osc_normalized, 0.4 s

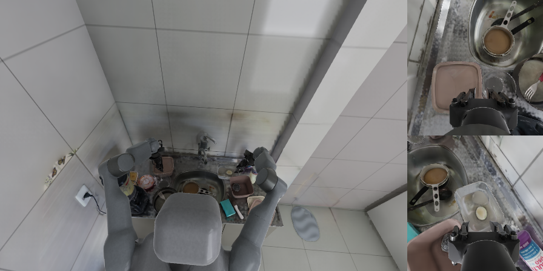R 667 -304 243, 16 37 -91, 92 -39 0, 54. L 605 264 266, 3 -13 -99, -97 -23 0, 30. Camera -97 -69 1400, 69 3 -72, 7 -100 3

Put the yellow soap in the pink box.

[0.053, 0.008, -0.010, 0.001, 0.000, 0.028, -0.19, 0.000, 0.000, 0.000, 0.000, 0.000, 0.000, 0.33]
